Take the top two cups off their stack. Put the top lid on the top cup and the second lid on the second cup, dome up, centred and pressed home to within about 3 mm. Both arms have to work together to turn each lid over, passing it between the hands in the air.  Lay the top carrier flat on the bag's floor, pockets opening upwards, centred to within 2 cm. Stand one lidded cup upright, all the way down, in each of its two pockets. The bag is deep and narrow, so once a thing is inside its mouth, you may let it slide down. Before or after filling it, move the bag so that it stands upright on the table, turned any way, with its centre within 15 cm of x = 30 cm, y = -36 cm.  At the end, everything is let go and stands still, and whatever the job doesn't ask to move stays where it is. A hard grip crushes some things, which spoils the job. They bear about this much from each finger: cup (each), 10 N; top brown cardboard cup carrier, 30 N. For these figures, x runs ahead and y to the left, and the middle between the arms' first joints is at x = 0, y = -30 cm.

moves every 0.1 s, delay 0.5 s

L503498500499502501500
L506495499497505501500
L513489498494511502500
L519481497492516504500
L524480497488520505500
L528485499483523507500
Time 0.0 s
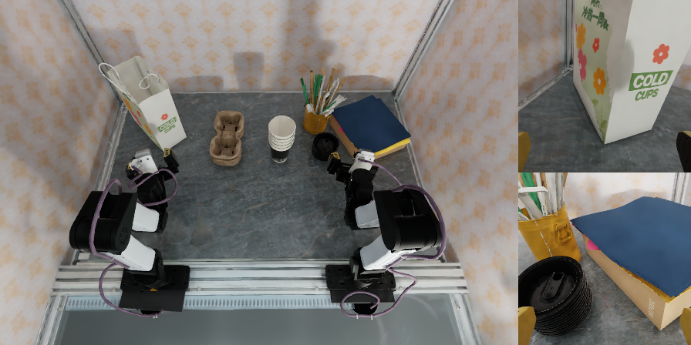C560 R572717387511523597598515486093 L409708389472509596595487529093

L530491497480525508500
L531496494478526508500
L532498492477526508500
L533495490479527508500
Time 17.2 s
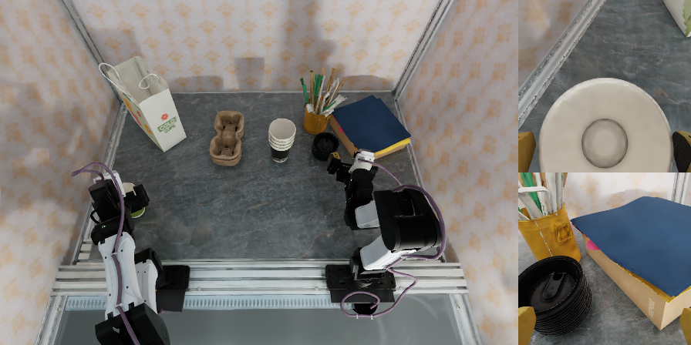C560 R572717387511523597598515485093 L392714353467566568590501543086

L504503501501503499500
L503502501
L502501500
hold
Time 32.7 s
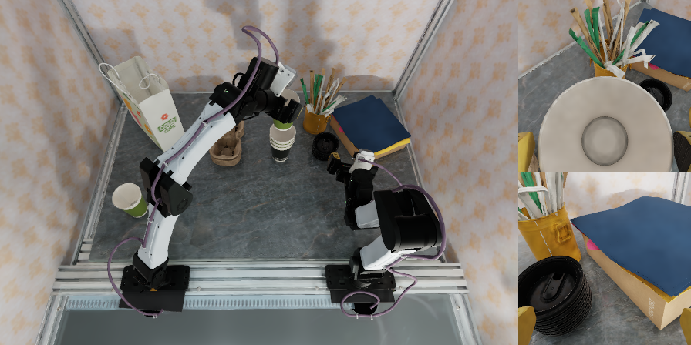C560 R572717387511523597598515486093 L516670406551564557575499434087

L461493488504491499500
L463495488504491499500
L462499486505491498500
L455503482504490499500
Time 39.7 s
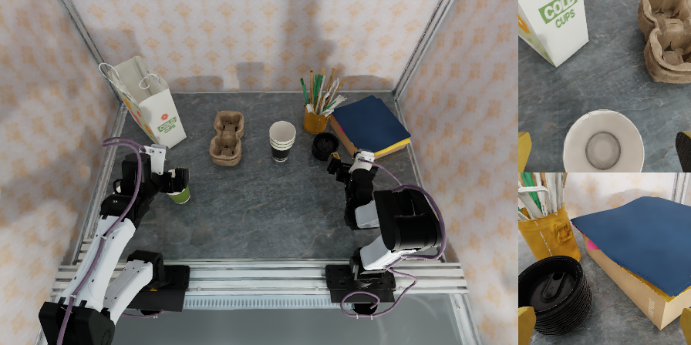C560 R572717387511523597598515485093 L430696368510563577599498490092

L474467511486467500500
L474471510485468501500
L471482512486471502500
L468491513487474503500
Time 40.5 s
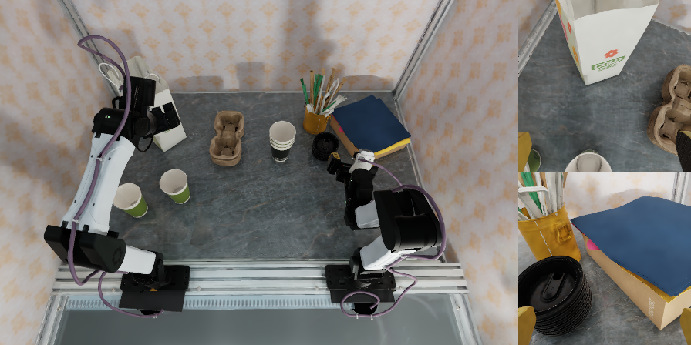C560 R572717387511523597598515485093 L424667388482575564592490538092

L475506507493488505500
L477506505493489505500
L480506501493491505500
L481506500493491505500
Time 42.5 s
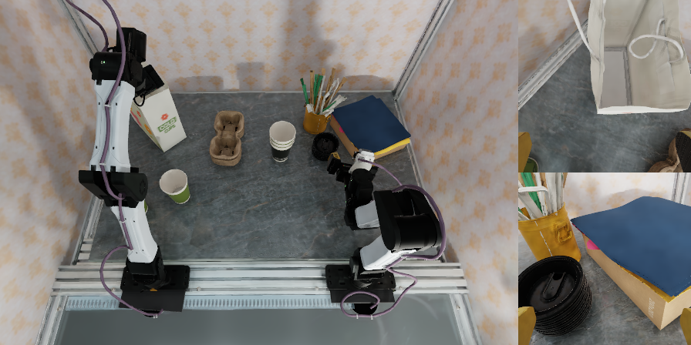C560 R572717387511523597598515485093 L409662407465579551577494563092

L500498500
hold
hold
L501501501
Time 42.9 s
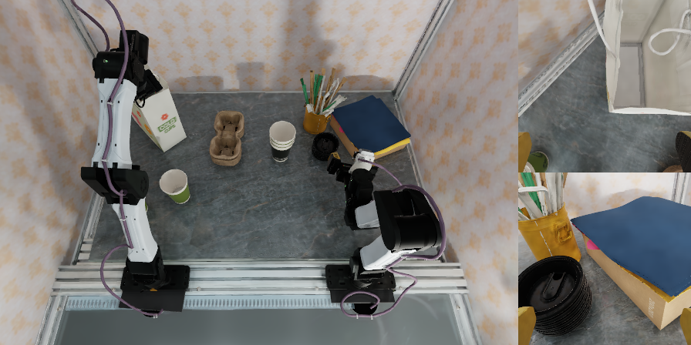C560 R572717387511523597598515485093 L407665406460580545575500566092

hold
hold
hold
hold
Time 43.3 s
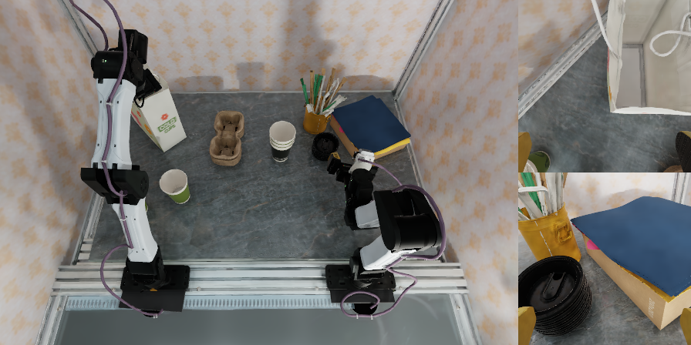C560 R572717387511523597598515485093 L407664405460580545575500566092

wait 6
L498504505500500499491
L496508509500500499491
L490516519499500498482
L486523528499501497482
L486528532499502497482
L489523530501504497482
L495514525503504497482
L498513520503505497482
L500515518502504497485
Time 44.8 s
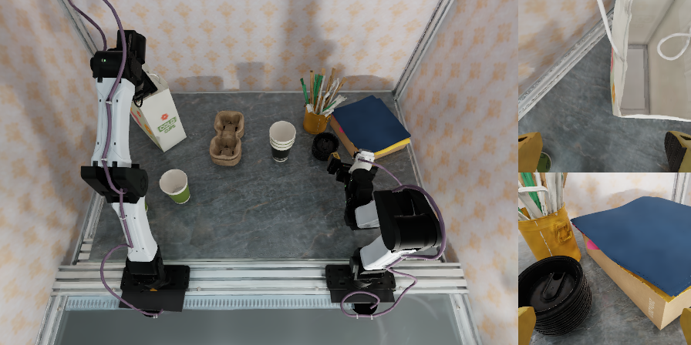C560 R572717387511523597598515485093 L404667407459581542573502568073

L500516516501504497492
L501510514502504498500
L501509513502504498500
L502509511501503498500
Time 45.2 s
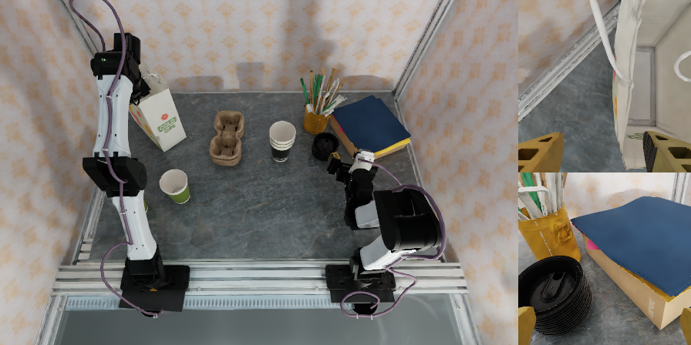C560 R572717387511523597598515485093 L398675413460583539572502569045

L501507511502503498500
L501508511502503498500
L500510511501503498500
L501508510501503498500
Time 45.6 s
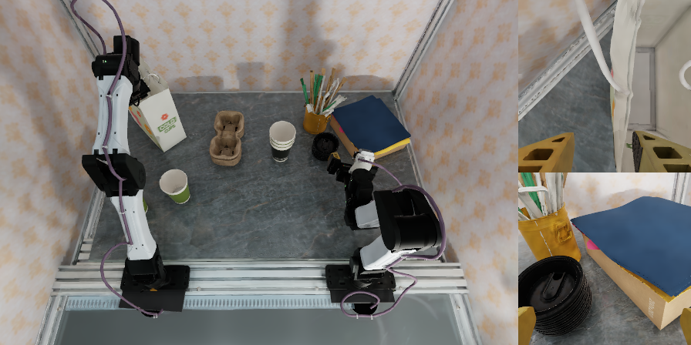C560 R572717387511523597598515485093 L397679415461583539573502568034

L503505509502503498500
L504504508502503498500
L504503508501503498500
L504501507502503498500
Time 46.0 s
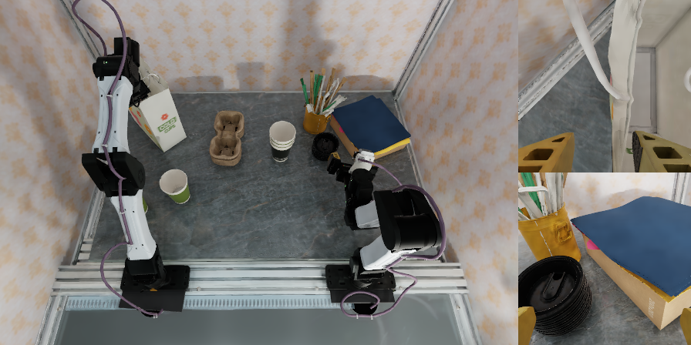C560 R572717387511523597598515485093 L396681416462584539573502568034

L504500507502503499500
L503499506502503499500
L502499504
L501500502
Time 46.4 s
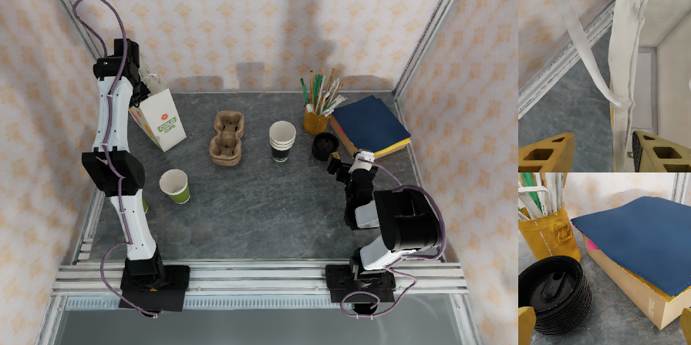C560 R572717387511523597598515485093 L396683417462584539573502568034

hold
hold
hold
hold
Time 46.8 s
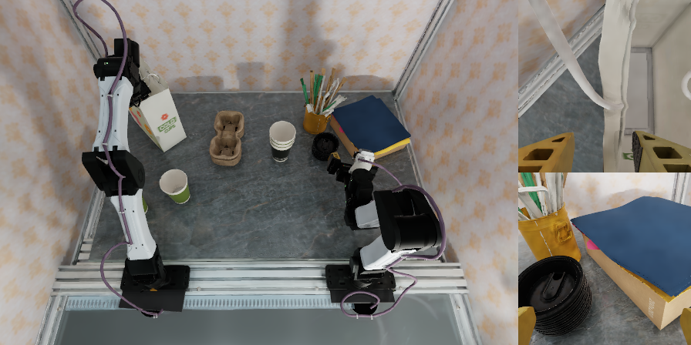C560 R572717387511523597598515485093 L396683418463584540574500567034

hold
L500501499500500500491
L500500499500500500491
L500499499500500500482
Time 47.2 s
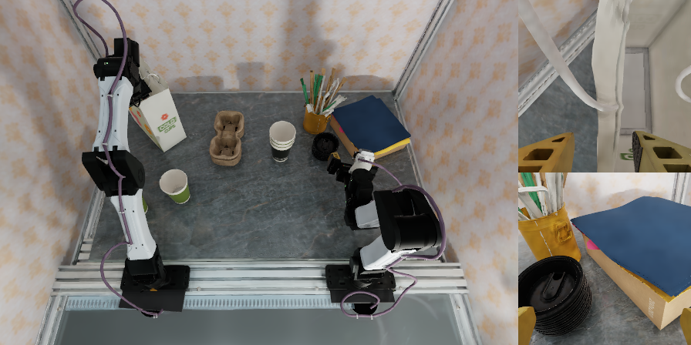C560 R572717387511523597598515485093 L397683419464584541575499566034

L500496500501500500483
L500496500501500500487
L500496500501500500491
L500496500501500500495
L500496499
L500496499
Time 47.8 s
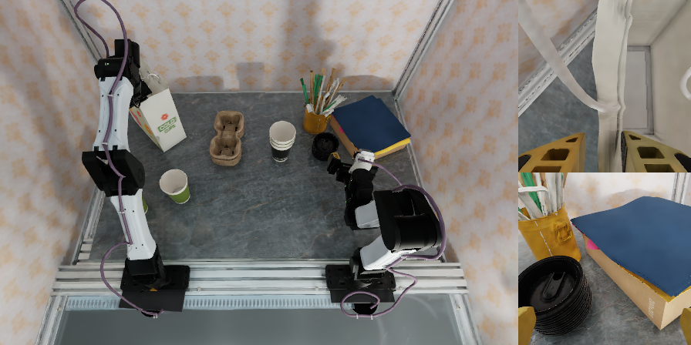C560 R572717387511523597598515485093 L397684419464584540575500566014

L500496499
L500496499
L500496499
L500496499
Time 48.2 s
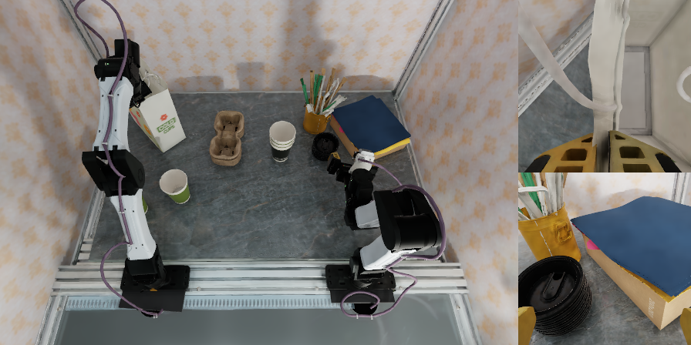C560 R572717387511523597598515485093 L397684419464584541575500566002

L500496499
L500496499
L500497499
L500497499
L500497499
L500497499
L500498499
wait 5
L500496497
L501492496
L501479491501502501498
L501469486502504501499
L501458479503510503498
L501448473505515504498
L501439469508520505498
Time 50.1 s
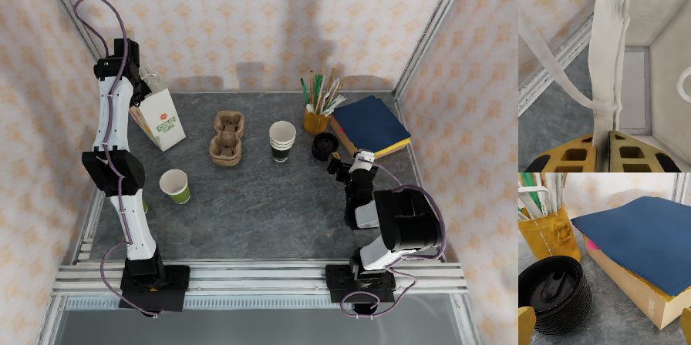C560 R572717387511523597598515485093 L397683419464584541575499566002

L502437469509523506499
L506447472507525506499
L510457477505526506499
L521471482503528504499
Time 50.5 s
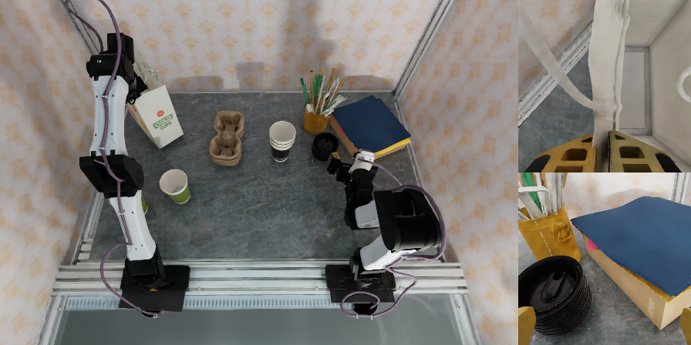C560 R572717387511523597598515485093 L396674416465582546578499562002

L529478483502529503499
L539484482502530501499
L544490482502530500499
L546496484501530499499
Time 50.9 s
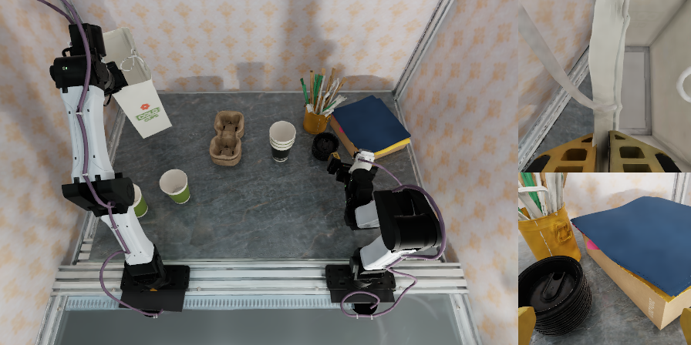C560 R572717387511523597598515485093 L395651405470572562589497546002

L549497488501531499499
L550496490502532498499
L552498488502532498499
L552499485501532498499
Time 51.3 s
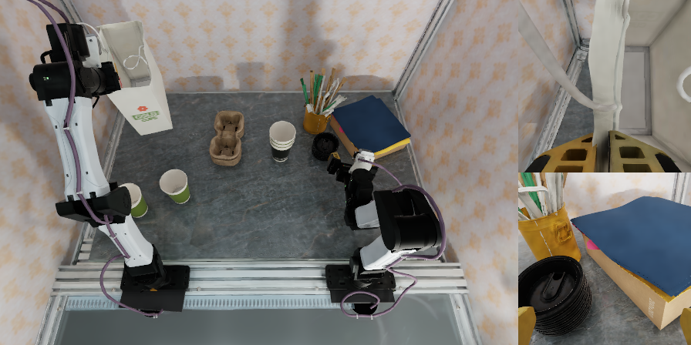C560 R572717387511523597598515485093 L402641398484568571597499523002

L553497483501532498499
L553495483502532498499
L553494482502532497499
L553491480503532497499
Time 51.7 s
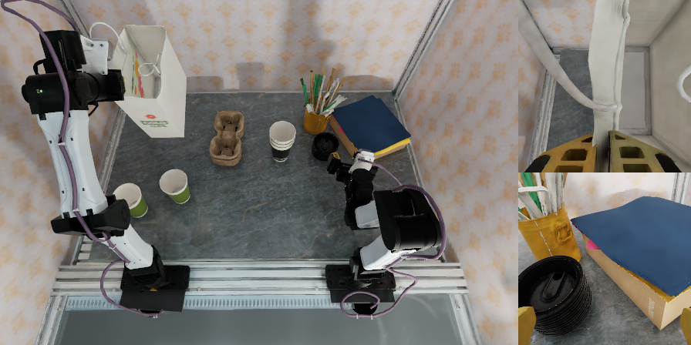C560 R572717387511523597598515485093 L413637391503566575600500497002

L553489478504532497499
L553494478503532497499
L553500479501532496499
L553505480500532496499
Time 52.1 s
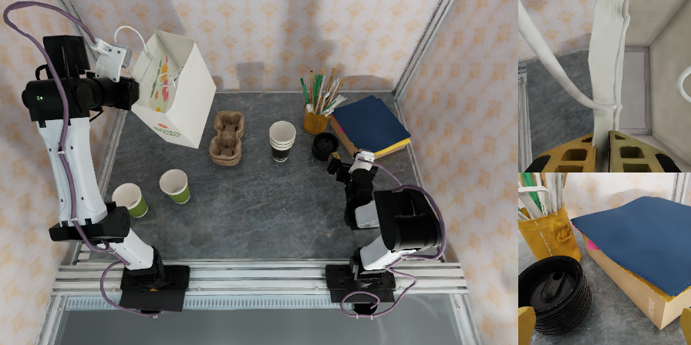C560 R572717387511523597598515485093 L425636386523565572595500470002

L554508481500531496499
L554512481499531496499
L553514482499531495499
L552512483500531495499
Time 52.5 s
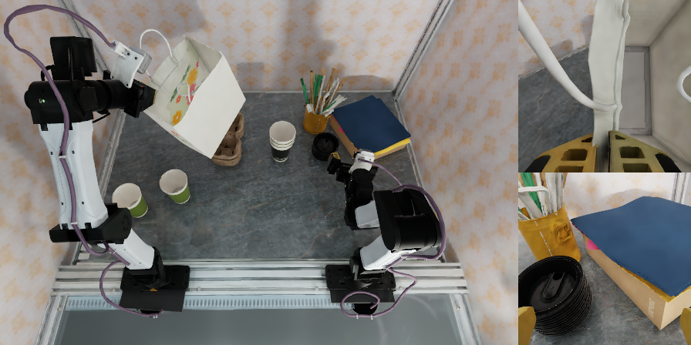C560 R572717387511523597598515485093 L439633380543562566583501445002

L552510484501531495499
L552508484502531494499
L552511486500531494498
L552518489498530496499
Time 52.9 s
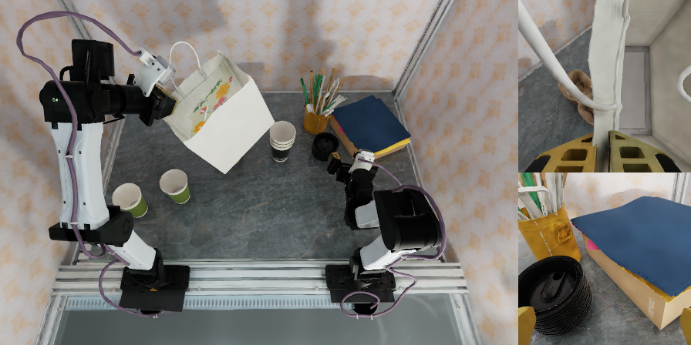C560 R572717387511523597598515485093 L453635374560562551565500424002

L552522491497529497499
L545533493495523502499
L538541493494517506499
L530540496494512507499
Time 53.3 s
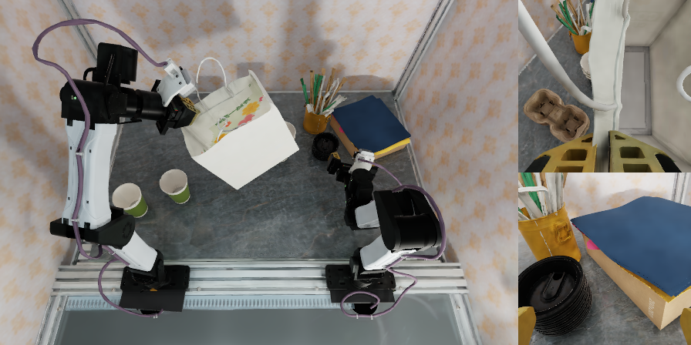C560 R572717387511523597598515485093 L466637367572560534541502409002

L524544501496507510499
L520547504498503513499
L520553503498502516499
L515537504500501511499
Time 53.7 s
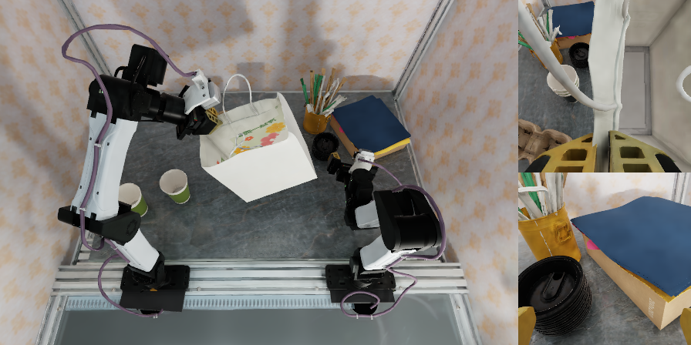C560 R572717387511523597598515485093 L479642362578561515518502402002

L513535504500499510499
L513538504500498511499
L513542502499498512499
L513538500499498509499
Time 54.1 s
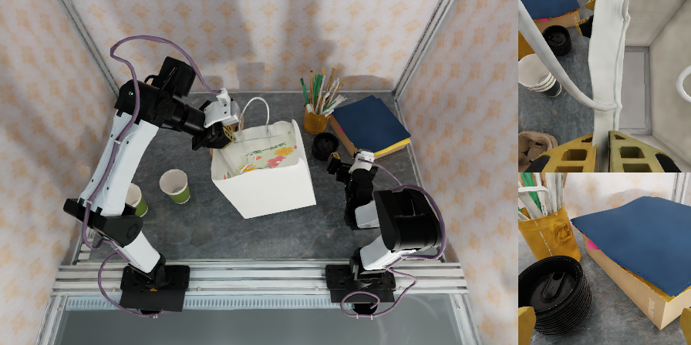C560 R572717387511523597598515485093 L485655358571570505509498400002

L510532503499497506499
L508527504500497504499
L508517504
L508514502
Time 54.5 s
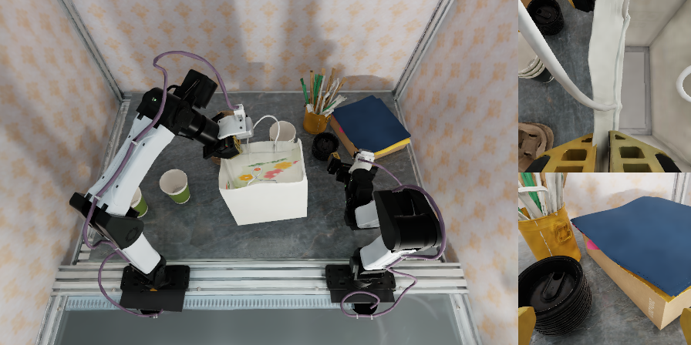C560 R572717387511523597598515485093 L487666358561579504508499400002

L507512501
L507514500
L508514500
L508512500
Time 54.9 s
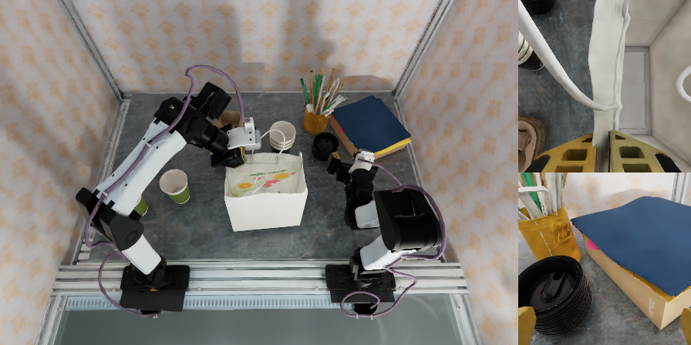C560 R572717387511523597598515485093 L488676357554584503508498400002

L508512499
L507512499
L507510498
L507508499
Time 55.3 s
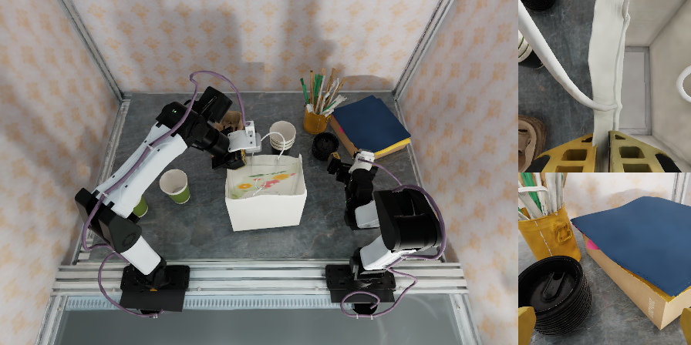C560 R572717387511523597598515485093 L488679358554584505509500400002

L507506499
L507506498
L506506498
L506506498
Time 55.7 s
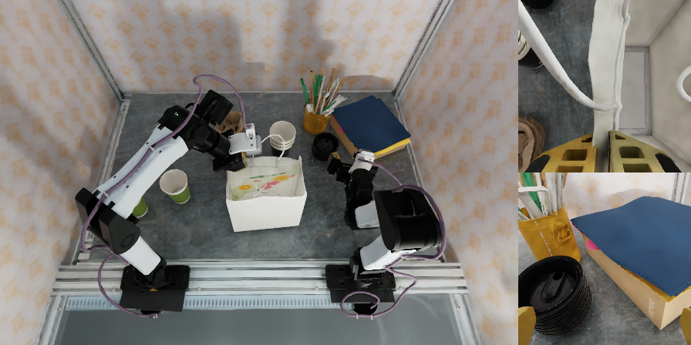C560 R572717387511523597598515485093 L488681358554584505509500400002

L505505498
L503503499
L502502500
hold
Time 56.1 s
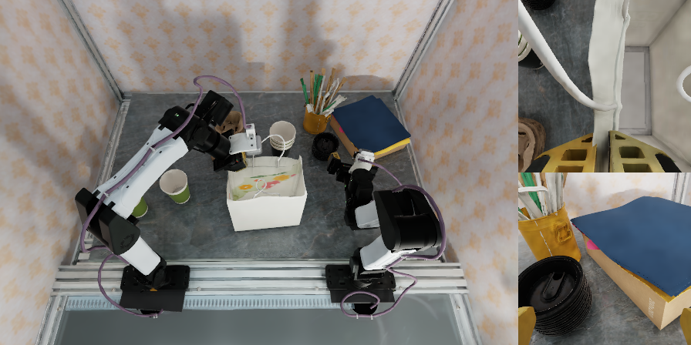C560 R572717387511523597598515485093 L489681358554584505509500400002

hold
hold
hold
R498495500 L500501499499500500533
